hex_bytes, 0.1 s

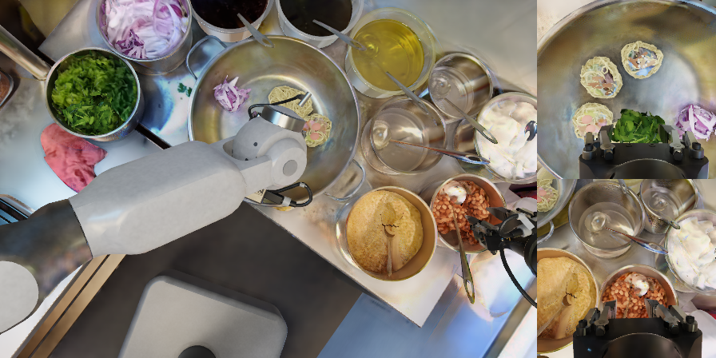R 437 766 11, 0 95 30, 93 -11 34, 38. L 90 862 184, 13 94 32, -93 0 37, 60. Camera 949, 8 99 9, 100 -8 0

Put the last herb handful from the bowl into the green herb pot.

8008008008008008008F57F380B7997FA80A80257B
